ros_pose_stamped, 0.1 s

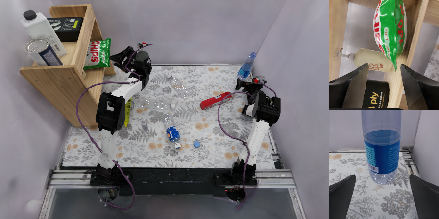R 577 -469 68, 99 -1 16, -1 -100 0, 89. L 533 295 282, 58 81 1, 21 -14 -97, 56. Camera -167 29 961, 51 1 -86, 0 -100 -1
right_pose: {position: {x: 0.5771, y: -0.4694, z: 0.0679}, orientation: {x: 0.649, y: -0.002, z: 0.761, w: 0.004}}
right_gripper: {position: 0.0891}
left_pose: {position: {x: 0.5333, y: 0.2951, z: 0.2819}, orientation: {x: -0.693, y: 0.128, z: -0.301, w: 0.643}}
left_gripper: {position: 0.0564}

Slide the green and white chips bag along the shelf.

right_pose: {position: {x: 0.5774, y: -0.4694, z: 0.0667}, orientation: {x: 0.651, y: -0.002, z: 0.759, w: 0.004}}
right_gripper: {position: 0.0896}
left_pose: {position: {x: 0.5374, y: 0.2992, z: 0.2757}, orientation: {x: -0.689, y: 0.117, z: -0.300, w: 0.650}}
left_gripper: {position: 0.0563}
